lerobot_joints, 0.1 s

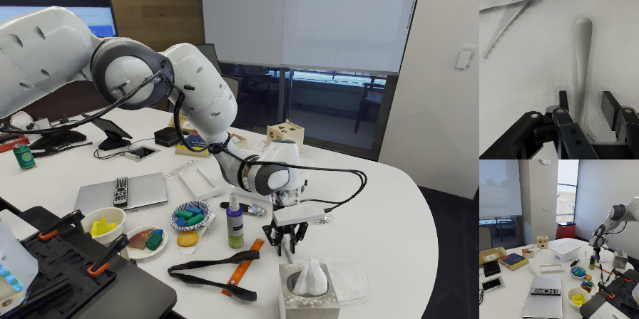R joints -35 67 -1 -82 -19 145 -63, 527 -407 17, -15 -15 -98, -69 72 0, 39. Camera -55 -620 655, 75 47 -47, 52 -85 -3
{"j1.pos": -34.6, "j2.pos": 66.8, "j3.pos": -0.6, "j4.pos": -81.7, "j5.pos": -18.9, "j6.pos": 145.1, "j7.pos": -63.5, "grip.pos": 44}

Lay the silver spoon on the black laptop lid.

{"j1.pos": -34.6, "j2.pos": 66.9, "j3.pos": -0.6, "j4.pos": -81.6, "j5.pos": -18.9, "j6.pos": 145.1, "j7.pos": -63.5, "grip.pos": 40}
